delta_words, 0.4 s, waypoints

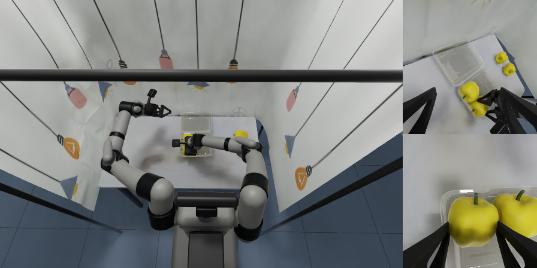R -92 1188 591, -28 95 13, -1 -14 99, 63. L -214 996 735, 72 60 35, 69 -52 -51, 88. Camera 1252, -1 86 51, 100 1 0

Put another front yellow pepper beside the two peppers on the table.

R right 24 up 64 away 7 tipaway 0 close 41 L right 0 open 1
